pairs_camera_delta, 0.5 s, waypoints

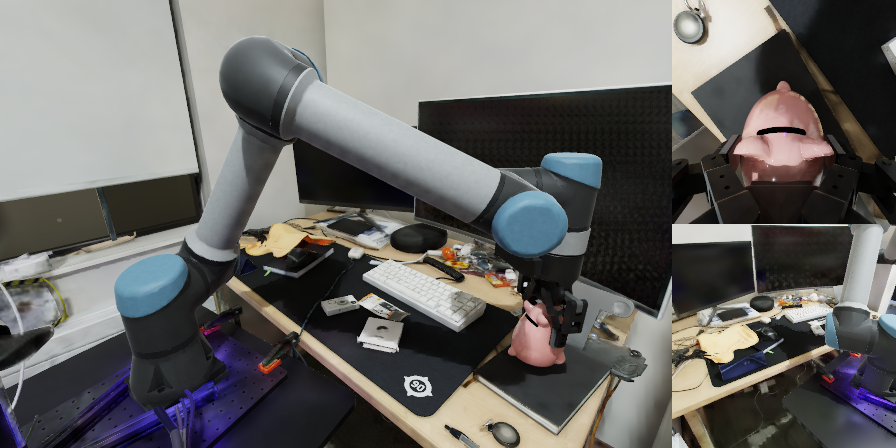R 368 184 582, 5 95 32, -4 -32 95, 70. Camera 487, -4 -94 -33

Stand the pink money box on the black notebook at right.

position x=+16 y=+4 z=-7 rotation rx=+0.4 ry=+0.9 rz=+0.5 grip=-40
